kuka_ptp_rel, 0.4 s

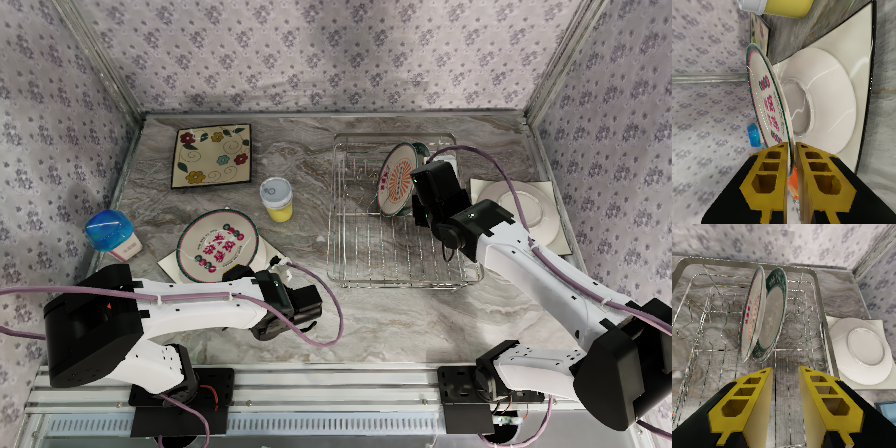R joints 29 74 54 -32 26 18, 330 -203 177, 71 -11 -70, -3 -99 13, 24. L joints -67 86 42 -63 -57 -23, 200 207 101, 70 50 -52, -39 -34 -86, 4. Camera -111 -4 852, 50 0 -87, -1 -100 -1

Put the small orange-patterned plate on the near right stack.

R: PTP_REL {A1 6.92, A2 2.76, A3 1.40, A4 0.34, A5 5.04, A6 15.29}
R: GRIP(23.7)
L: PTP_REL {A1 -0.01, A2 -0.05, A3 0.00, A4 -0.03, A5 -0.05, A6 -0.35}
L: GRIP(0.0)
